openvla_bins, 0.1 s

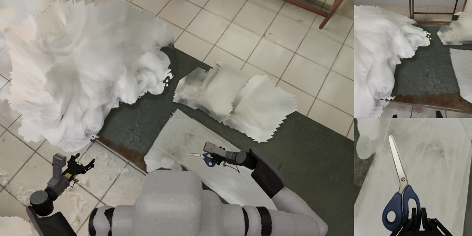R 184 188 1281, -41 6 91, 40 -89 23, 7. L -417 185 1139, 32 -50 81, 92 35 -15, 70. Camera 1332, -1 -38 -93

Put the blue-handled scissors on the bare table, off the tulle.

149 135 125 132 132 137 0 128 128 128 128 128 128 255
